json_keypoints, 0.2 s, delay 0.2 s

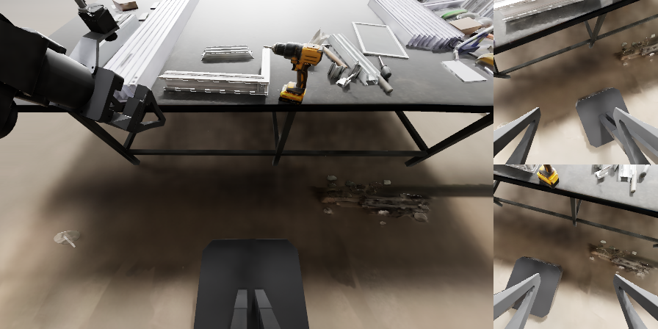R 413 -466 291, 53 14 -84, 26 -97 0, 99. L 446 225 277, 44 -18 -88, -38 -93 0, 99. Base. Camera 218 23 481, 50 0 -87, -1 -100 0
{"right": {"points": [349.5, -482.9, 391.6, 398.0, -409.0, 291.1, 428.7, -523.7, 291.6]}, "left": {"points": [392.6, 246.2, 381.9, 423.6, 169.6, 276.5, 468.3, 279.9, 276.6]}, "base": [0.0, 0.0, 0.000]}

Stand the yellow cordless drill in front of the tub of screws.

{"right": {"points": [349.4, -482.9, 391.5, 398.0, -408.9, 291.0, 428.6, -523.7, 291.6]}, "left": {"points": [392.7, 246.4, 381.9, 423.6, 169.6, 276.6, 468.4, 279.9, 276.5]}, "base": [19.6, 2.3, 0.000]}
